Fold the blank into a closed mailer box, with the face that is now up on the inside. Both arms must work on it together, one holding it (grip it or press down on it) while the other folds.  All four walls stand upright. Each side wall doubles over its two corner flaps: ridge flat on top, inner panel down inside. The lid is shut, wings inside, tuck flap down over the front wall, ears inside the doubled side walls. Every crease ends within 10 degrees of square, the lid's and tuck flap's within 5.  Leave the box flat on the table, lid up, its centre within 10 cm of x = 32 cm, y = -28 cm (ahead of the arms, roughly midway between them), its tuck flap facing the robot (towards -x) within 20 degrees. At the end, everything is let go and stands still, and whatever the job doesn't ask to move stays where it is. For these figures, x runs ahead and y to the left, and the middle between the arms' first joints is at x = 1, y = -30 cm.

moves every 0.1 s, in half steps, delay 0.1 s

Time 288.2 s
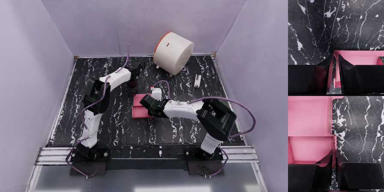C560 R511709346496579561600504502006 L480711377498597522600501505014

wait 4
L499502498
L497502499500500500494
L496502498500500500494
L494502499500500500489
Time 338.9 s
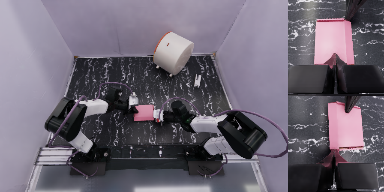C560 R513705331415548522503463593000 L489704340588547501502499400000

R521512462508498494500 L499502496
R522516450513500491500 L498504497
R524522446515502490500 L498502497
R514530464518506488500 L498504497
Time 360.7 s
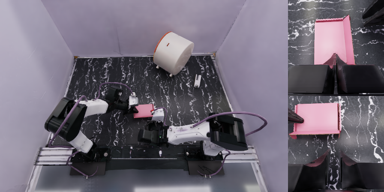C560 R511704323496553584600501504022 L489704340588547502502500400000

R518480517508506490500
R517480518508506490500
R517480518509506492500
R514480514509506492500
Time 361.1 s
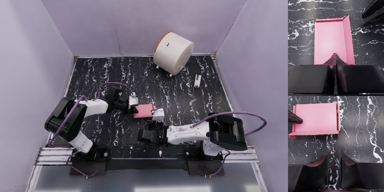C560 R512703324498553585600500503022 L489704340588547502502500400000

R512486511507504493500
R509492506504502495500
R504496502
R503500501
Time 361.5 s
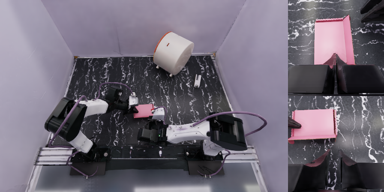C560 R513701325501550587600496501022 L489704340588547502502500400000

hold
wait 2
R498504508
R499510517498498501500
R501514523498496501500
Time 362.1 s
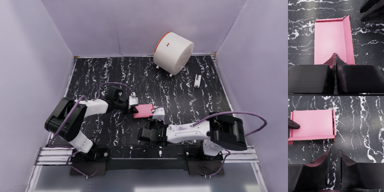C560 R514701326502550587600496500022 L489704340588547502502500400000

R501518523498494501500
R502522513497492499500
R497520507496492501500
R493520504494492502500
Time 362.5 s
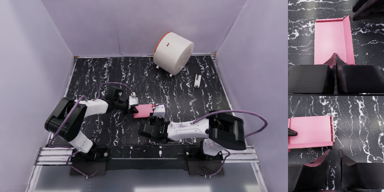C560 R514702331502548588600496500022 L489704340588547502502500400000

R495522503494492502500
R499526503493492500500
R498528501493492500500
R498530501492494498500
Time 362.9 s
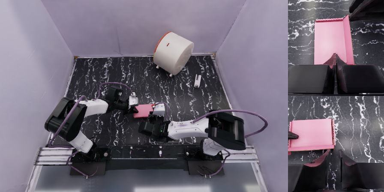C560 R514702333501547588600497500022 L489704340588547502502500400000

R497528499493494500500
R498528494492494498500
R499528491492492498500
R499528488492492498500
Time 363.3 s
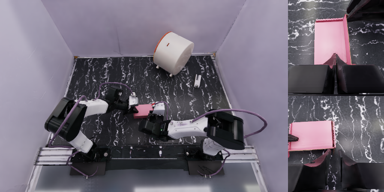C560 R514702334501547588600497500022 L489704340588547502502500400000

R501528490492494498500
R501526490492494498500
R501522490492494498500
R500514493494496499500
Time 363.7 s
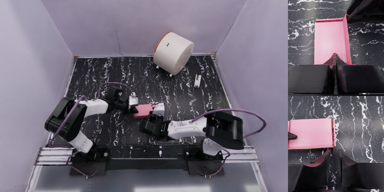C560 R514704333500549587600496502022 L489704340588547502502500400000

R498506497
hold
hold
hold
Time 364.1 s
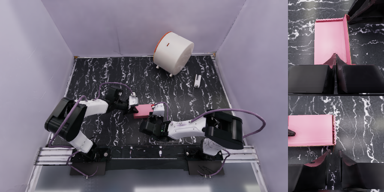C560 R514705332499551586600496503022 L489704340588547502502500400000

hold
R501498502500500500489
R501498502500500500489
R501498502500500500492
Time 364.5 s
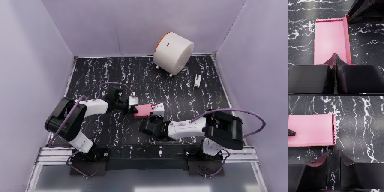C560 R514705333499551586600496503012 L489704340588547502502500400000

hold
hold
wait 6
R500498500501500502489
R500498500501500502489
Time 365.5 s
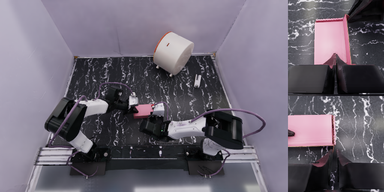C560 R514705333499551586600496503005 L489704340588547502502500400000

hold
hold
hold
hold
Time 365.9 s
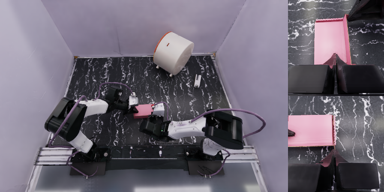C560 R514705333499551586600496503001 L489704340588547502502500400000

hold
hold
hold
hold
R499500498
R497500499
hold
hold
hold
hold
R498498501
R496500501
R496500501
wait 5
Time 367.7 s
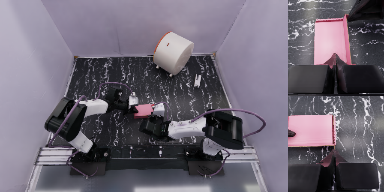C560 R514705333499551586600497503001 L489704340588547502502500400000

hold
hold
hold
hold
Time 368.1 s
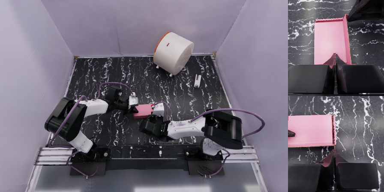C560 R514705333500551586600496503001 L489704340588547502502500400000

hold
hold
hold
R496498501
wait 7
R497498499500500500514
R500498500500500500510
R500500500500500500518
R508502497499500498509
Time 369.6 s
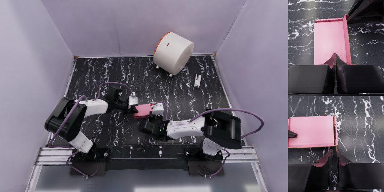C560 R513705333499550587600497503013 L489704340588547502502500400000

R509504499499500498507
R509504499
R509504499
R508504497
R508504497
R509504499
R508504497
R508504497
R508504497
R508504497
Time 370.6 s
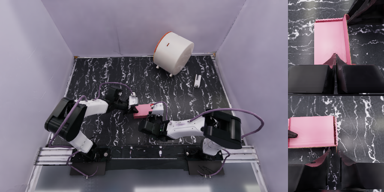C560 R513705333499550587600497503020 L489704340588547502502500400000

R506502498
hold
hold
hold
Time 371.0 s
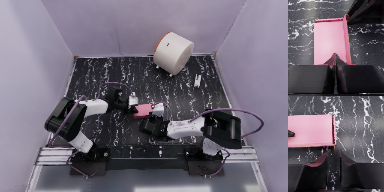C560 R514706333500550586600496503020 L489704340588547502502500400000

R503492491
R506486479499500498500
R506488479
R507488478
R505486482
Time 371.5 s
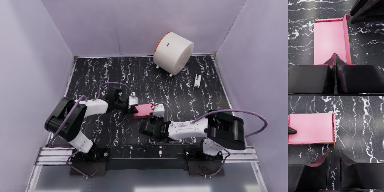C560 R514704330499551586600496504020 L489704340588547502502500400000

R504480481
R499474481
R496470486
R490466492505504504500
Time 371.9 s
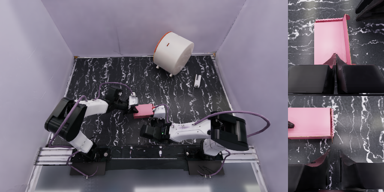C560 R515704327499553585600494504020 L489704340588547502502500400000

R489470498506504506500
R491476501507504503500
R493480504507504503500
R492480506507504503500
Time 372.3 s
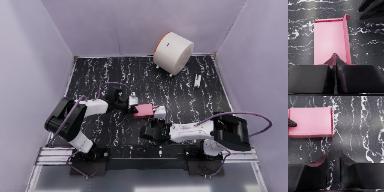C560 R515702326499553585600495504020 L489704340588547502502500400000

R489480505507502503500
R489480505507502503500
R489482505507502503500
R495490503
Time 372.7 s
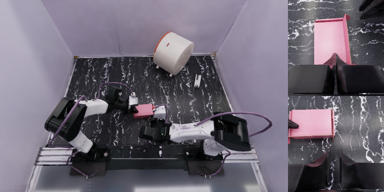C560 R514700326499551586600497503020 L489704340588547502502500400000

hold
hold
hold
hold
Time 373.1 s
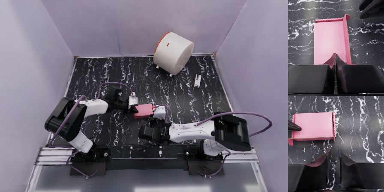C560 R514699327500550587600497502020 L489704340588547502502500400000

hold
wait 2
R501492504498500497490
R499480510497500495490
R498474518495502496483
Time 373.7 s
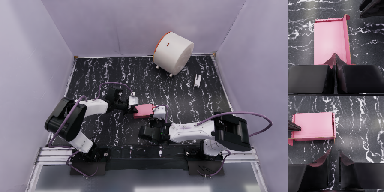C560 R514699327500550587600496502011 L489704340588547502502500400000

R498474526491502497490
R499486532482502495500
R496496534474498493500
R478496532473494499500
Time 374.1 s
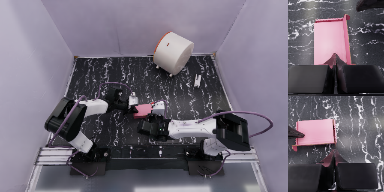C560 R513694332503552585600496499000 L489704340588547502502500400000

R465496530473492503500
R468512524478490500500
R479528519482490498500
R487538513486490497500
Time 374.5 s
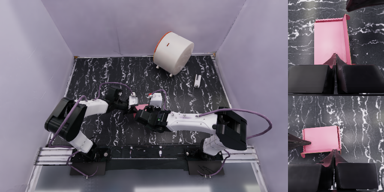C560 R509693337502558581600497499000 L489704340588547502502500400000

R484536513490490499500
R484536506491492501500
R489540495493492500500
R496540486493494500500
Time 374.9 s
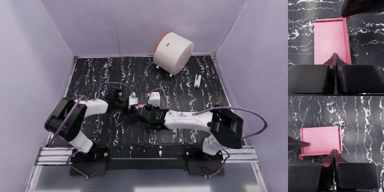C560 R508695339501560580600496501000 L489704340588547502502500400000

R500538478493494500500
R502538474493496500500
R498536472493496500500
R498530479494498502500
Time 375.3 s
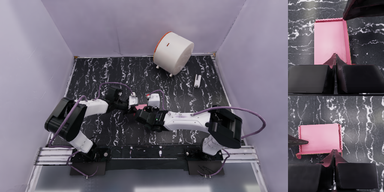C560 R508698336500560580600496502000 L489704340588547502502500400000

R503532483
R506534484
R507534486
R507536486
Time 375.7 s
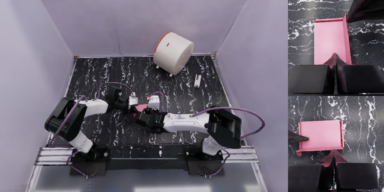C560 R508699335500561580600496503000 L489704340588547502502500400000

R509536489
R509532492
R506528494
R504522495
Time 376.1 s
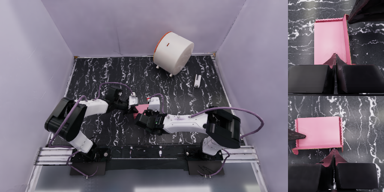C560 R508701334500561579600496502000 L489704340588547502502500400000

R504520495
R504522495
R506520494
R504518495
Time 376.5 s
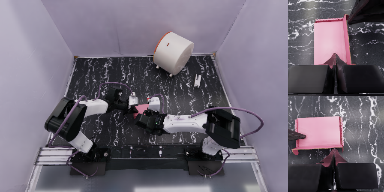C560 R509702334500561579600496502000 L489704340588547502502500400000

R501512494
R496506498
R496502498
hold
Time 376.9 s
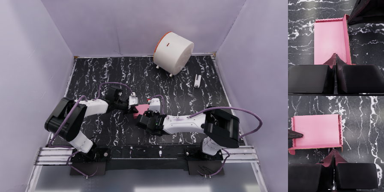C560 R509703333500561579600496502000 L489704340588547502502500400000

hold
hold
R508484490498500497500
R514466481497500495500
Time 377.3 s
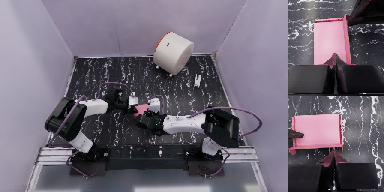C560 R509703333500562579600497503000 L489704340588547502502500400000

R510450493
R501430509499502503500
R487428535504504509500
R486438548504504509500
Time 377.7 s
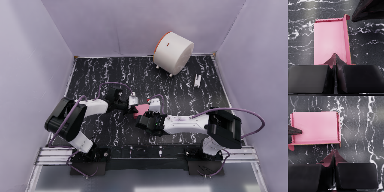C560 R509699332500563578600496503000 L489704340588547502502500400000

R492456542503502505500
R489472538
R484484534502494503500
R482486531502494503500
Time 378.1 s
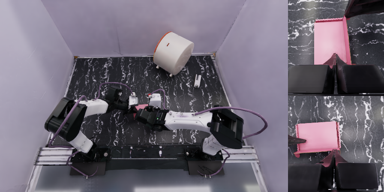C560 R509697337501563578600496501000 L489704340588547502502500400000

R484494527
R489500519
R491504516
R494504513
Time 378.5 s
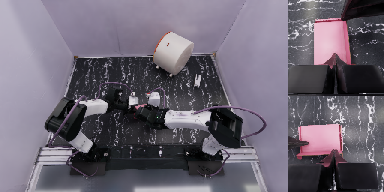C560 R508698339499563578600498503000 L489704340588547502502500400000

R501508512
R507512507501500497500
R509514506
R507510507
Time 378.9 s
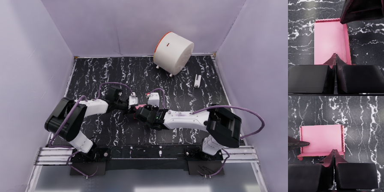C560 R507699339499562578600498503000 L489704340588547502502500400000

R506504508
R506500508
R506500508
R506500508
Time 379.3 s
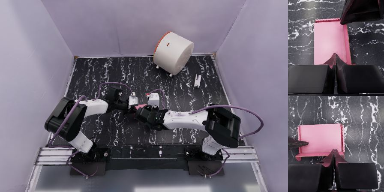C560 R507700339499562578600498503000 L489704340588547502502500400000

R506500508
R506500506
R505500504
hold
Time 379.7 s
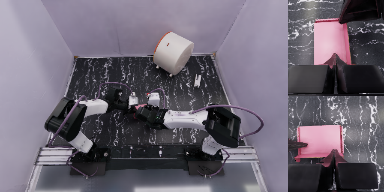C560 R508700340499562578600497503000 L489704340588547502502500400000

hold
hold
hold
hold
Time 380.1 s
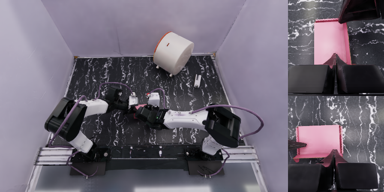C560 R508700340499562578600497503000 L489704340588547502502500400000

R498502489
R497504481
R498506475
R499508474
R502508474
R504508478
R507510481
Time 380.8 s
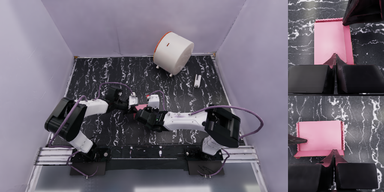C560 R507702336498563578600498504000 L489704340588547502502500400000

R508510483
R510512486504504495500
R512512489504504495500
R512508492504504495500
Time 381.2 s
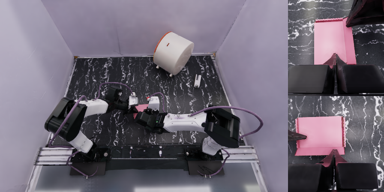C560 R507703334498564577600498505000 L489704340588547502502500400000

R511504495505504497500
R506500498505504497500
R506498498505504497500
R504498499505504497500
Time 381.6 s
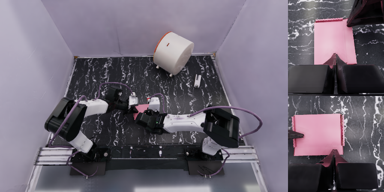C560 R508704334498564577600497504000 L489704340588547502502500400000

R504496499505504497500
R504498499505504497500
R504496499
R503496501
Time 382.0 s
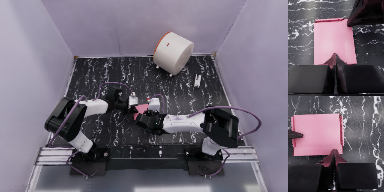C560 R509704334500562578600496503000 L489704340588547502502500400000

R501496502
R498496501
R496496501
R494496502
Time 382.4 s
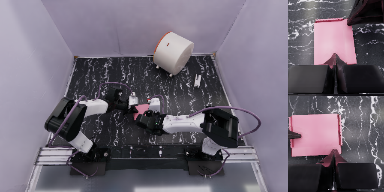C560 R510704334501562578600495502000 L489704340588547502502500400000

R494496502
R494496502
R494496502
R496498501
R496498501
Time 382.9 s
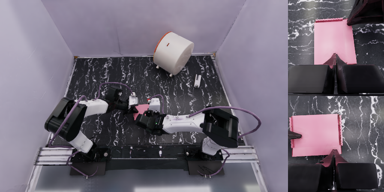C560 R509704334501562579600496502000 L489704340588547502502500400000

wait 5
R499506498
R498508497
R498512497
R496512498499498503500
R499514498
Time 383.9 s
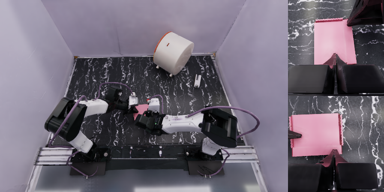C560 R509705334501562578600495502000 L489704340588547502502500400000

R499514498
R503516498
R508518494
R511516495
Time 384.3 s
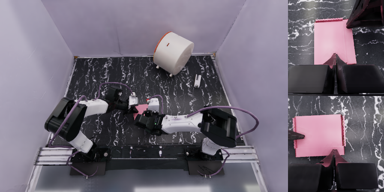C560 R507705334500561579600497502000 L489704340588547502502500400000

R511516495
R511516495
R513516494
R511514495
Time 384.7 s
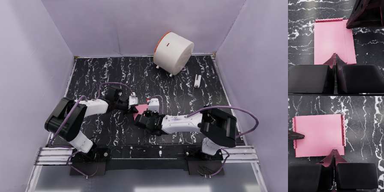C560 R508706334500561579600497502000 L489704340588547502502500400000

R505508497
hold
hold
hold
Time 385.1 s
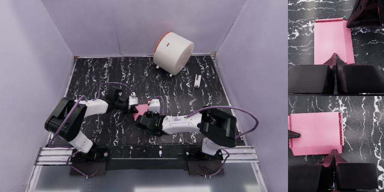C560 R509707334500562579600497502000 L489704340588547502502500400000

hold
hold
R500506500
R498512501
R499516503
